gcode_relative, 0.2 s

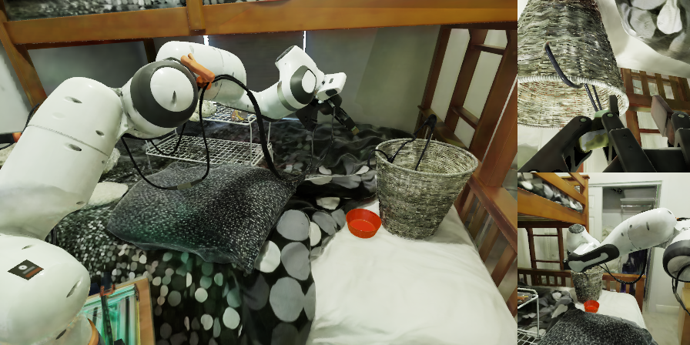R 844 305 314, 67 -14 -73, 27 96 6, 37. Camera 233 -357 629, 32 81 -48, 92 -39 -5

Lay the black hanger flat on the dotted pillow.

G91 G1 X-14.3 Y-10.7 Z-21.1 A-8.0 B-2.7 C-4.7 S37.0
